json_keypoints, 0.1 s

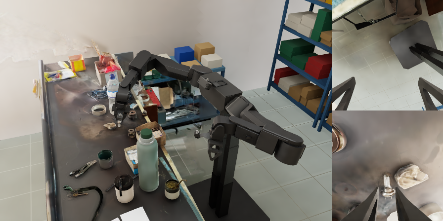R 631 -235 59, 16 -7 -98, 90 -41 17, 25. L 333 295 126, 11 -7 -99, -52 -85 0, 99. Base. Camera 1031 1238 1156, -36 -74 -56, -90 43 0
{"right": {"points": [612.4, -226.4, 176.8, 610.8, -225.8, 54.7, 651.6, -244.3, 62.5]}, "left": {"points": [319.6, 303.1, 244.8, 302.3, 243.7, 125.9, 364.4, 345.4, 125.8]}, "base": [0.0, 0.0, 0.000]}

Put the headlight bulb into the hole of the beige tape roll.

{"right": {"points": [613.5, -224.1, 176.1, 612.2, -223.7, 54.0, 652.8, -242.0, 61.9]}, "left": {"points": [319.6, 303.1, 244.7, 302.3, 243.7, 125.9, 364.4, 345.4, 125.7]}}
